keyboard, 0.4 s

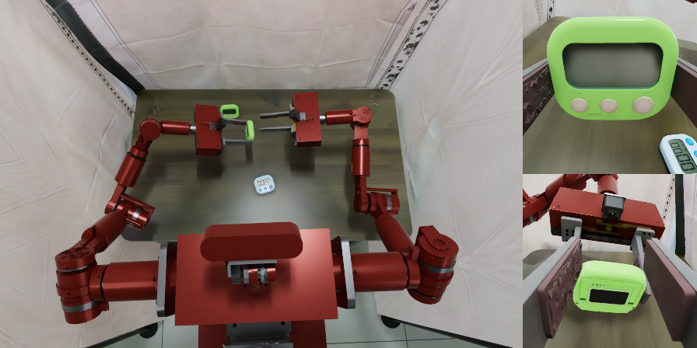R 2 972 477, -100 9 -3, -3 0 100, 37. L -53 1030 471, 95 30 6, 11 -16 -98, 68. Camera 1202, -1 95 30, 100 1 0

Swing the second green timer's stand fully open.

R> a1 L> d3 r5 w1 i4 e1 l4 x14
